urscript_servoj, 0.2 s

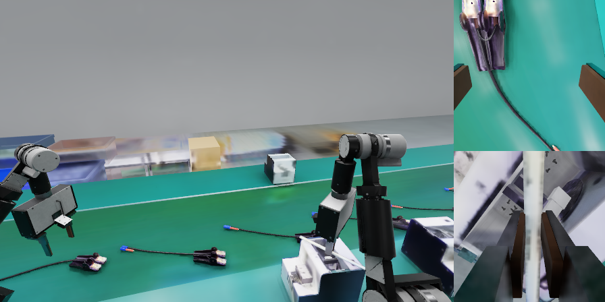R joints 162 -103 -85 -79 -17 150 -51, 579 -270 176, 0 0 -100, 73 -68 0, 9. L joints -145 -71 115 -90 -44 132 68, 648 524 146, 0 0 -100, -99 17 0, 70. Torso joints 496. Base. Camera 117 -1 626, 94 1 -34, 0 -100 -2
servoj([2.8345, -1.7891, -1.4920, -1.3796, -0.2975, 2.6263, -0.8937]) # right
rq_move(224) # right
servoj([-2.5347, -1.2308, 2.0008, -1.5693, -0.7659, 2.3019, 1.1831]) # left
rq_move(14) # left
set_torso([0.496])
set_base([0.000, 0.000, 0.0000])

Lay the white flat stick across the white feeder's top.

servoj([2.8258, -1.7891, -1.4921, -1.3823, -0.2970, 2.6210, -0.8937]) # right
rq_move(243) # right
rq_move(16) # left
set_base([0.000, 0.000, 0.0002])
